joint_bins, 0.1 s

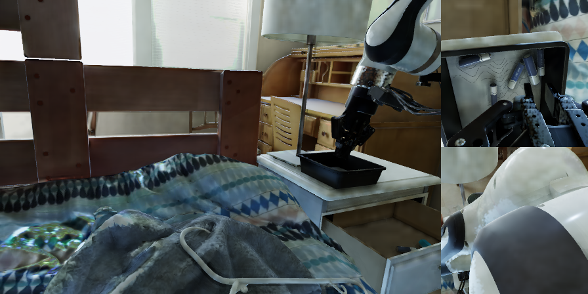R joints -36 25 21 -133 11 163 0, 536 -108 159, 17 17 -97, 44 87 23, 21. Camera 280 671 359, 63 -73 -25, -75 -66 4

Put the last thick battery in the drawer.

129 128 127 129 127 127 129 59
